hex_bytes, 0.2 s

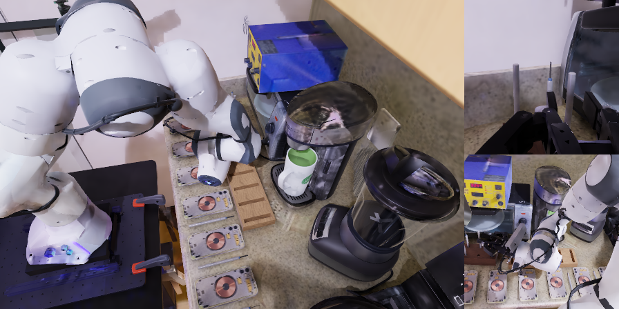R 3 636 803, 19 -2 98, 98 -1 -19, 31. Camera 749, 0 75 66, 100 0 0

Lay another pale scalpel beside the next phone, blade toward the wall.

7FB7FD80E800800800A25
